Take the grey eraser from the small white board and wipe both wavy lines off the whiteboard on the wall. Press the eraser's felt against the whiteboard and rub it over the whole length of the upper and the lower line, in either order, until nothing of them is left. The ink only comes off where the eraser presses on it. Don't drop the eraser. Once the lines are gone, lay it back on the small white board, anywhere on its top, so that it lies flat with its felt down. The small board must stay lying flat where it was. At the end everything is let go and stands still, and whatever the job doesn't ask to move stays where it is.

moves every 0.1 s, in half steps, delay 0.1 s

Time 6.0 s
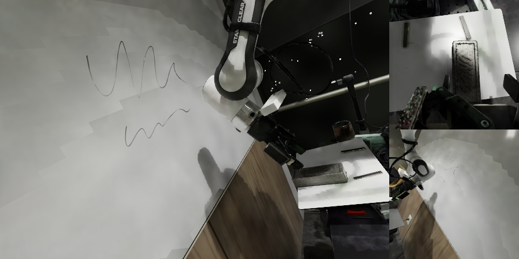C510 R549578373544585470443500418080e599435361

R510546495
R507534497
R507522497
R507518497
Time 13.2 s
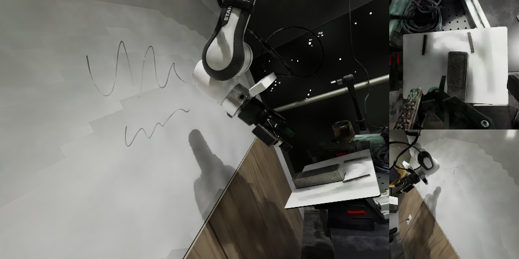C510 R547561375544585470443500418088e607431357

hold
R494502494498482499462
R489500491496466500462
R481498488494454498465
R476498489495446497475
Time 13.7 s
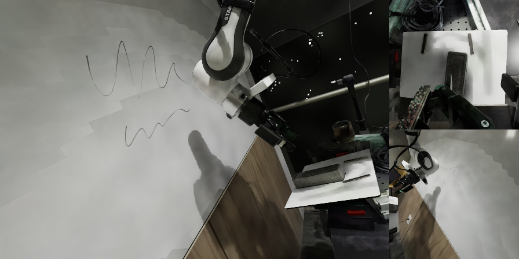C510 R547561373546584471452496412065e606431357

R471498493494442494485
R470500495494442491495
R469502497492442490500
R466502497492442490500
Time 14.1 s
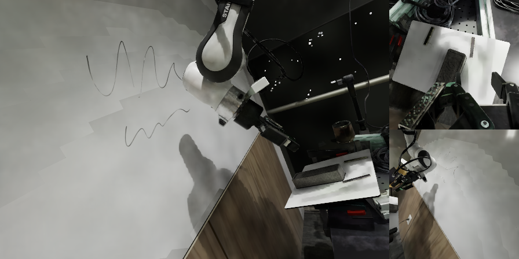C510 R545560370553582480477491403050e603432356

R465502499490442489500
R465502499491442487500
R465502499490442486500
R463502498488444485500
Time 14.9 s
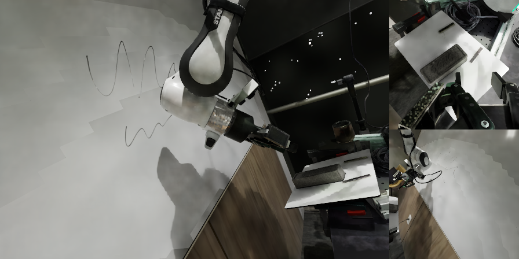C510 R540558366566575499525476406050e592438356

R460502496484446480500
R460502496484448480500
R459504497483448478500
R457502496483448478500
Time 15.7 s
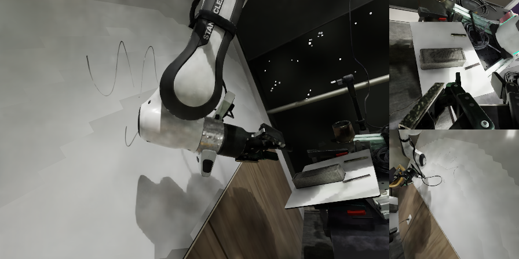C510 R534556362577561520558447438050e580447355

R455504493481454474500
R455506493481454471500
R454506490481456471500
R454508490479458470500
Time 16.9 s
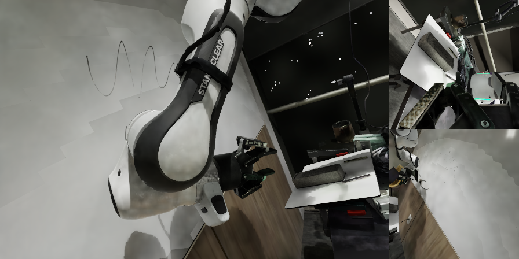C510 R526556357581536546542409497050e563468348

R462530490478470460500
R464532489478470460500
R468534491478472460500
R469536492478472460500
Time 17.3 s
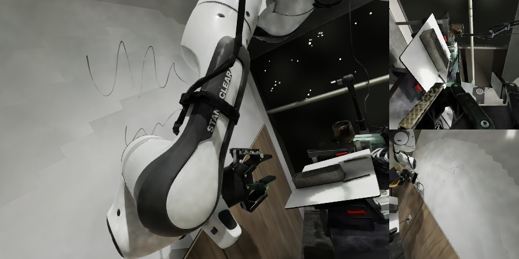C510 R523559356580525555519403516050e558479344

R471550493482476462500
R473562494484478466500
R477584495491486477500
R482598498496492488500
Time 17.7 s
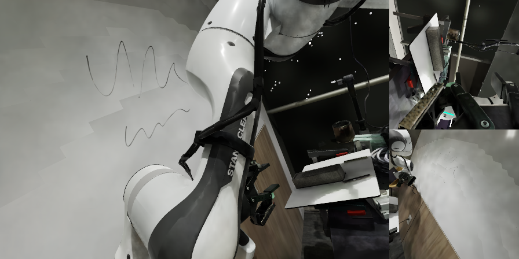C510 R521564355578517560501404527050e555487340

R486602503502496494500
R485584505
R482578505
R481570504502494504500
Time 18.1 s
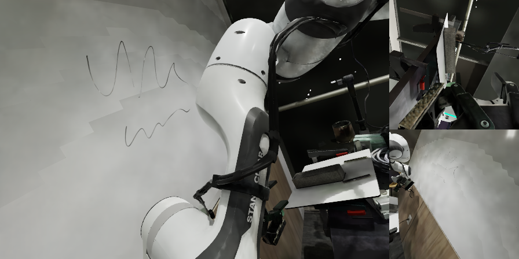C510 R522577356579514560495404528050e554499339

R480562501502494504500
R480558501501492506500
R479552503501492506500
R479548503501492506500
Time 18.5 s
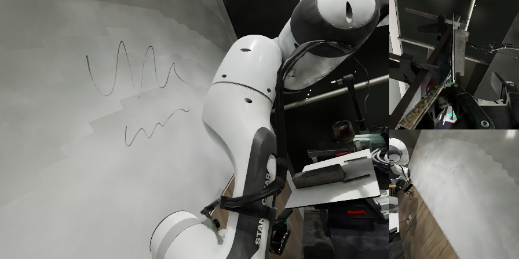C510 R522583356579513560495404529050e553505338

R481544504501492506500
R481542504503492507500
R482542505503492507500
R482542505503492507500
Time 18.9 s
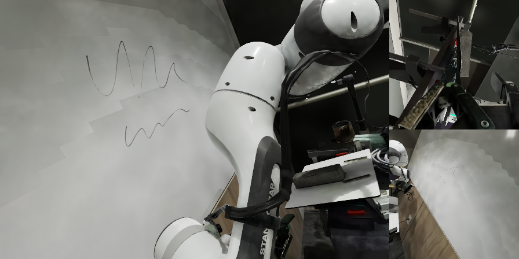C510 R522586356579514560495404529050e553507337

R482540505502492504500
R482534505502492504500
R481528504502492504500
R482524503504492505500
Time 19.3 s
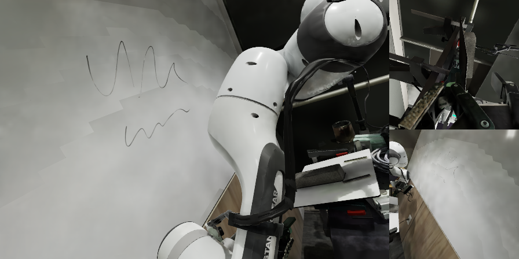C510 R522588356579514560495404529050e553509337

R482520503504492505500
R483518504504492505500
R487518501502494504500
R492516502
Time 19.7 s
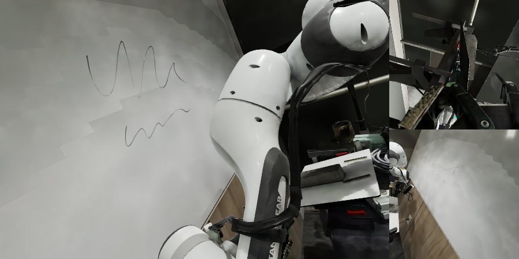C510 R521589356578514561495404528050e554511336

R496510502
R498504503
hold
hold
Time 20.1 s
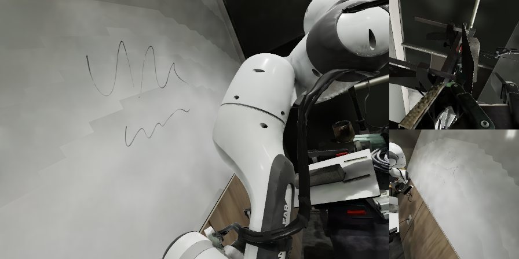C510 R520591356577514563496404527050e554513335

hold
hold
hold
hold
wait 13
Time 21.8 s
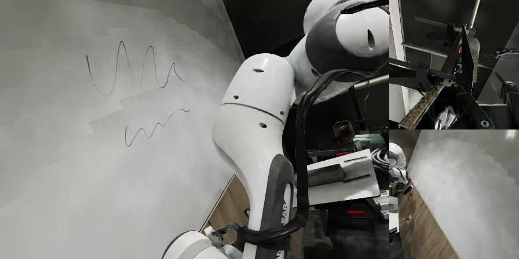C510 R520591356577514562496404527050e554513335

hold
hold
hold
hold
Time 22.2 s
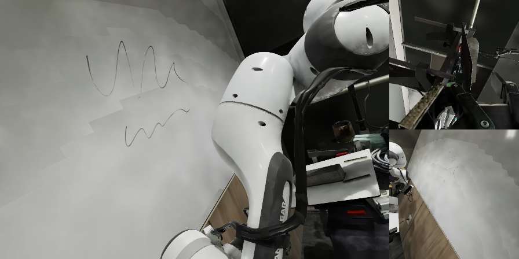C510 R520591356577514562496404528050e554512335

hold
R514504511500500500490
R524506522500500500490
R525506523502500501493
R529502526502502501493
R528500523502502504493
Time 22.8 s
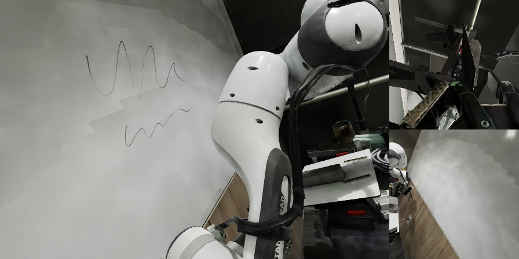C510 R522592359577514563495404528040e553510338

R527500517502500504493
R525498513
R521498508
R517498506503502502493
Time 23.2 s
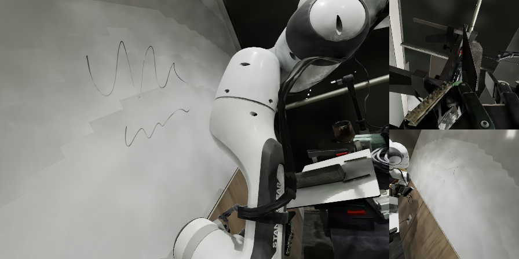C510 R526593363576515563495404529032e553505341

R517500506503502502493
R516502508502502504495
R516502508
R513500506
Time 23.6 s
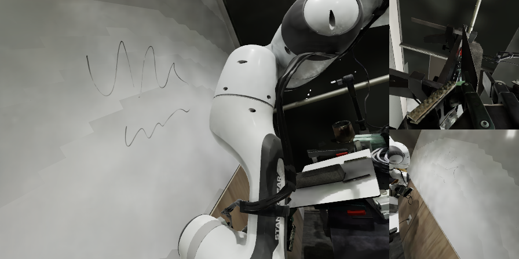C510 R527593364576514563494404528025e553503343

R509498501
R504498498
R502500494
R502500494
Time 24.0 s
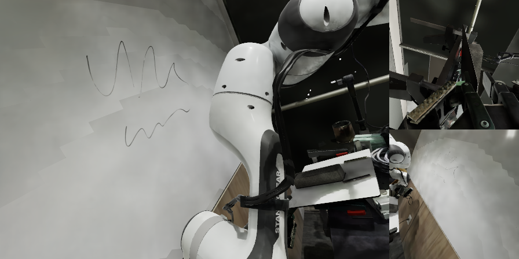C510 R528593366576514563495404528025e553501344

R500502496
hold
hold
hold
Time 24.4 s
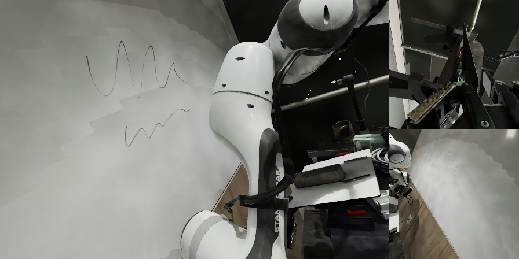C510 R529593365577515563496404528025e553501344

hold
R500500500501500498474
R500500500501500498474
R500500500501500498477
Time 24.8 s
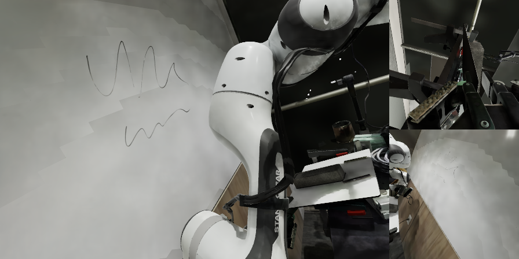C510 R529593365577515563496404528017e553501344

R500500500501500498488
hold
hold
hold
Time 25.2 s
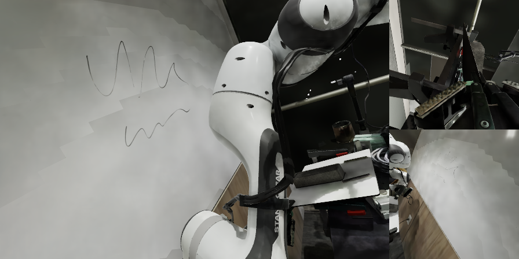C510 R529593365577515563496404527004e553501344

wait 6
R495496492
R490492486
R490490486
R489486481503498499496
R487484480506498499496
R490484482507498500496
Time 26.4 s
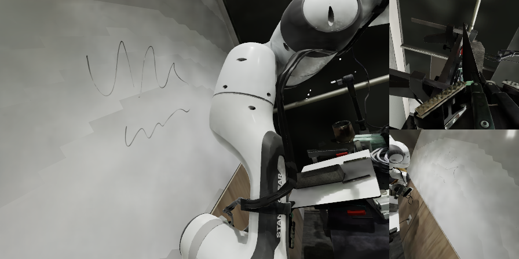C510 R528592363576515563496404526004e553502342

R494486487510500499496
R498488492513500499496
R500488496513500499496
R500490496514500500496
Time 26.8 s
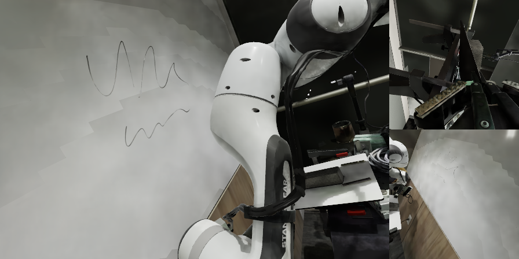C510 R527592361575513565496403523004e553503340

R503488495517500499496
R502486494517498499496
R502486494517498499496
R502484494519498500496
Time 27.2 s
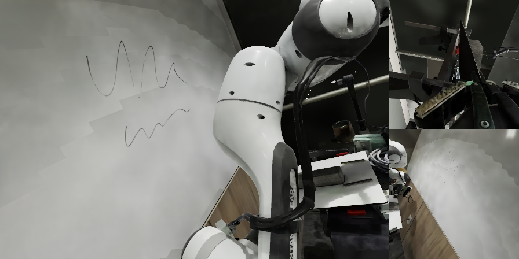C510 R528592361575508566496401517004e553506338

R500484496519498500496
R499484497519498500496
R499486497517498499496
R498486499517498499496
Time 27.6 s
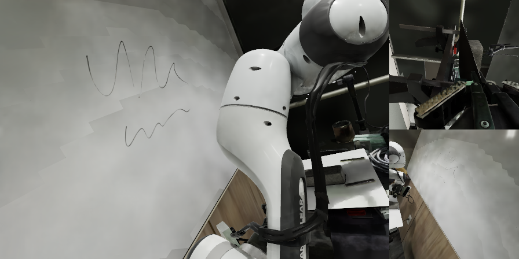C510 R528591360574504567497401510004e553508336

R498486499515498498496
R498486499513498499496
R498486499513498499496
R497486501510498499496
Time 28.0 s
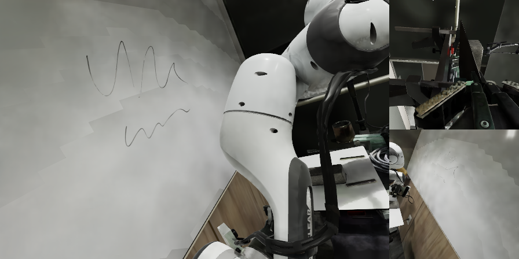C510 R528591360574501567496400506004e554510334

R496486502507498500496
R496486502507498500496
R496486502506498499496
R496488502
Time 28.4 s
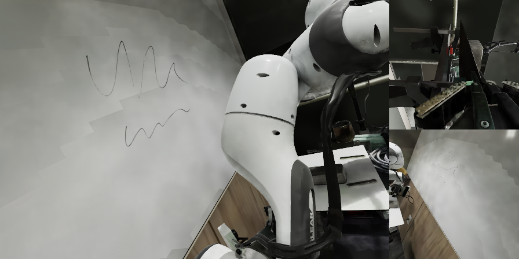C510 R528590359574500567497400503004e554511334

R495492504
R498498503
hold
hold
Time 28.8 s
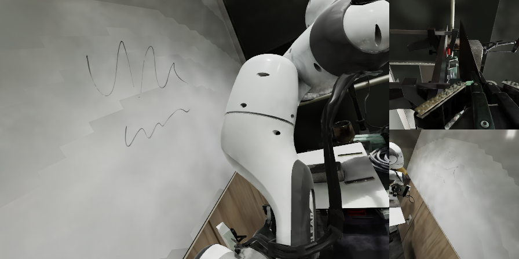C510 R528589360574498568496400502004e554511333

hold
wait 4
R500500500499500497496
R500502500502500494496
R501506498501500491496
